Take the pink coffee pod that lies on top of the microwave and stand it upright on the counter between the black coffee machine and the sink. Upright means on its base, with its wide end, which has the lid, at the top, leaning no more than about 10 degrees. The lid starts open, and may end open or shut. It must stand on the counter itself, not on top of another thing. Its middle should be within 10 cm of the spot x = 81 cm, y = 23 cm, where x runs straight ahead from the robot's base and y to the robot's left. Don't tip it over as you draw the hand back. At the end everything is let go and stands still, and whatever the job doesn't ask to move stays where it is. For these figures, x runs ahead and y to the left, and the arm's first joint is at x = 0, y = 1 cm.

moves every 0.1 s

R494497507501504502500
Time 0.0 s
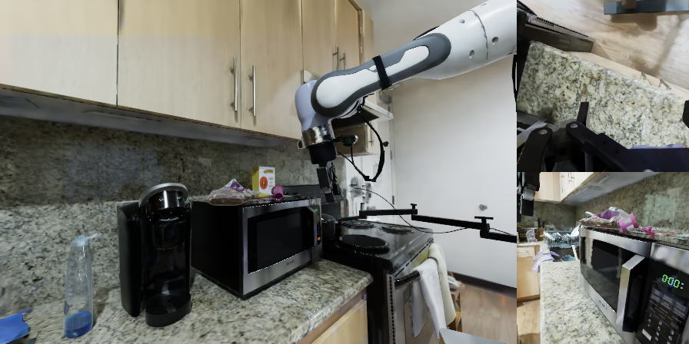C498 R554519406523597507454517413088e632448328

R488494514503509503500
R475487528505518507500
R464481541507525510500
R455476552508531512500
R449474559509534513500
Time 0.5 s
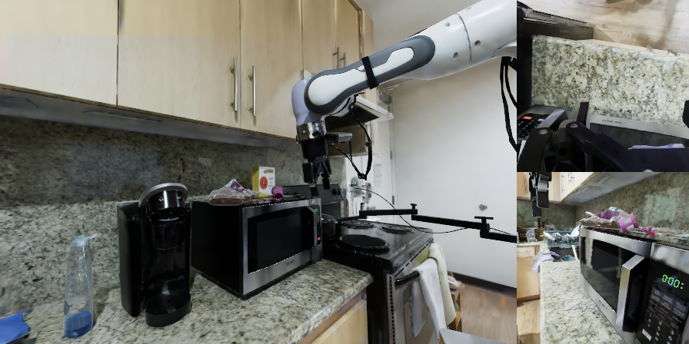C498 R547515413517598510437519425088e629448331

R445473562509536514500
R443473563509537514500
R443473564509538515500
R443472564509538515500
R446474561509536514500
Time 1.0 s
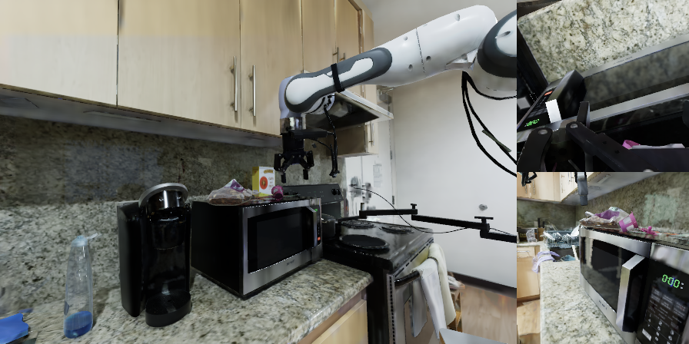C498 R528505435505598519406511466088e614450342

R449475558508534513500
R457479548507527511500
R465483540505522509500
R477488528503514506500
R486492518502508504500
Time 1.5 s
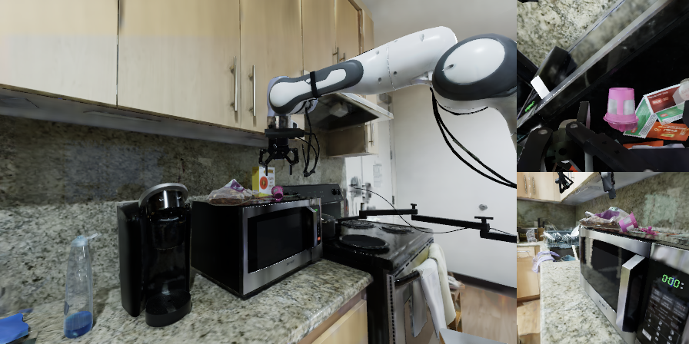C498 R516499449500597526400502494088e603455351

R492494511501505502500
R496495507500503502500
R497495505
R498496504
R498498503
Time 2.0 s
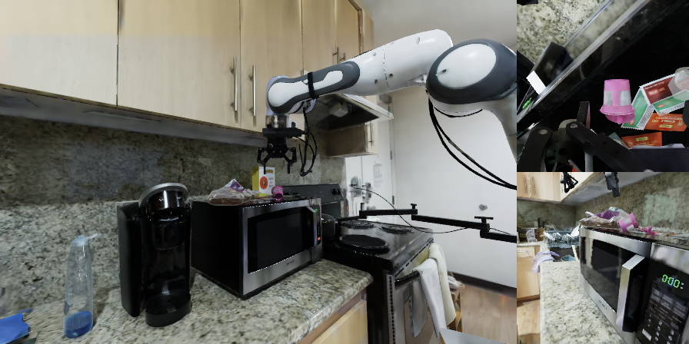C498 R514498451499596527400500497088e601456352

hold
hold
hold
R501500498
R501500498
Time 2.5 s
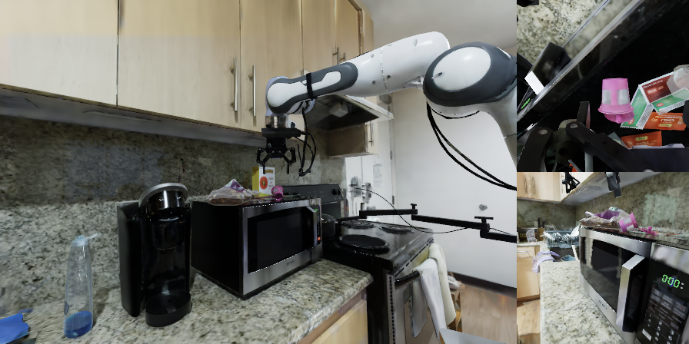C498 R514498451499597526400500498088e601456353

R501499498
hold
hold
R502507506497498501500
R503515513493497502500
R506527526488494504500
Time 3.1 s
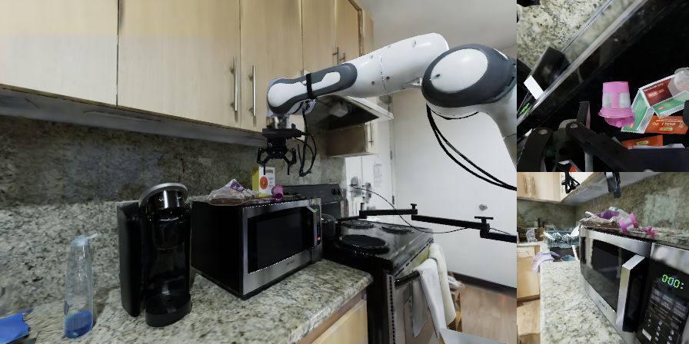C498 R514499451498597523400499498088e601456354

R507536537484491506500
R505541540485490506490
R502543539486490506490
R497535529490492504489
R494527520493493503500
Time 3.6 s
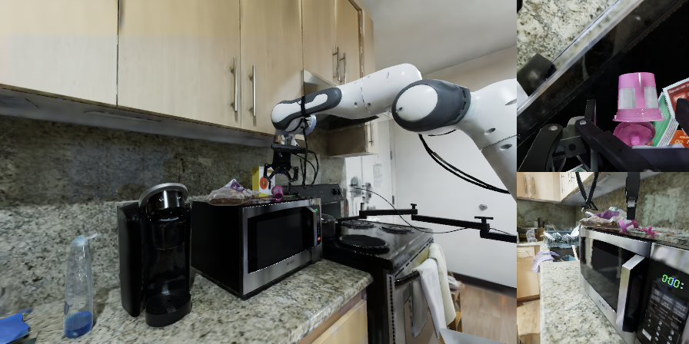C498 R517515463489599502401489491076e597464367

R493514511497495502500
R494504506499496501500
R497498502500497500500
R499496501501497500500
R500497501
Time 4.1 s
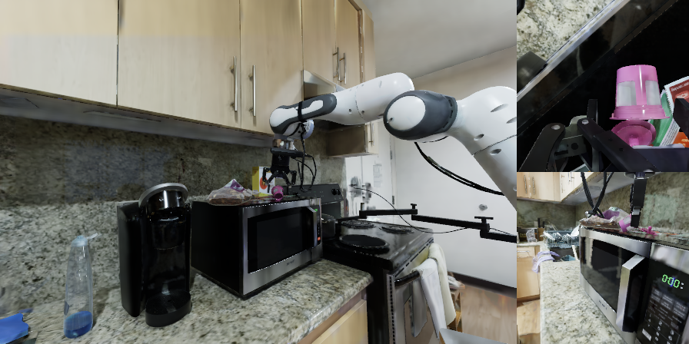C498 R516518465488599500401488489074e595467370

hold
hold
hold
hold
hold
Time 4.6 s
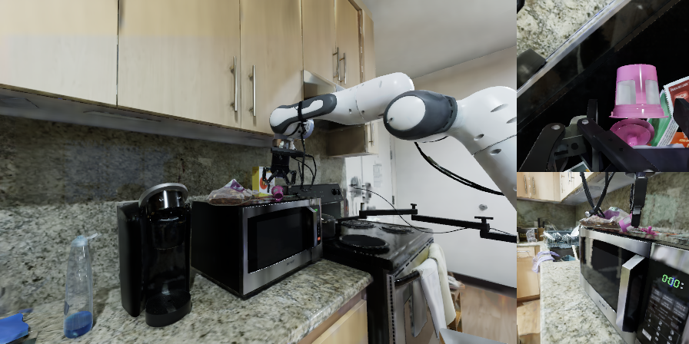C498 R516517465488599500402488487074e595467370

R500500501500500500460
R500500501500500500460
R500500501500500500460
R500500501500500500460
R500500501500500500460
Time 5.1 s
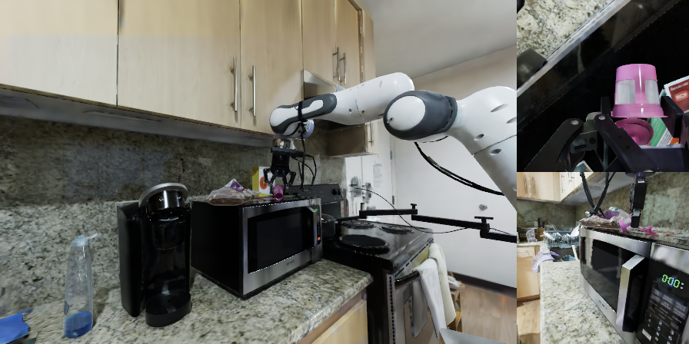C498 R516517465488599500402488487052e595467370

R500500501500500500460
R502491495502499500460
R505482490503499501490
R509468475507497502490
R513458461510496503490
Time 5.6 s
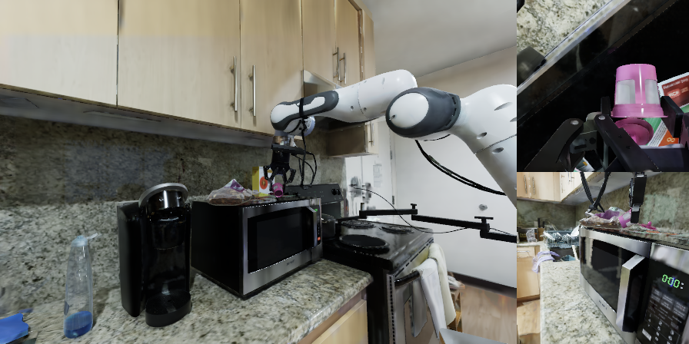C498 R515513464486599502402487485052e597465367

R516462438514495504490
R517471417517494504490
R518486400518493505490
R521499390518494505490
R519518388517494504490
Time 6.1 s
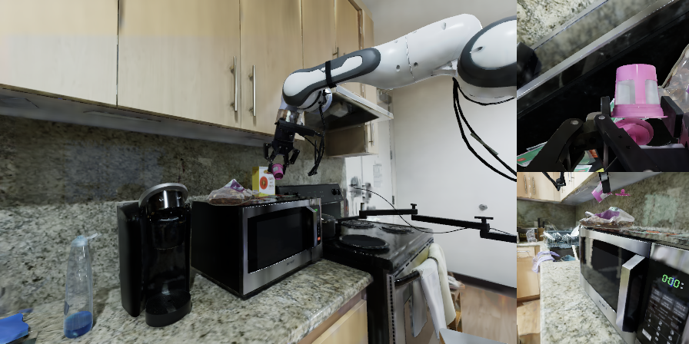C498 R513495444478595520405484473051e612451346

R517536391516495504490
R499549404515495504490
R481548418516496505490
R465546429516496506490
R454544437516496507490
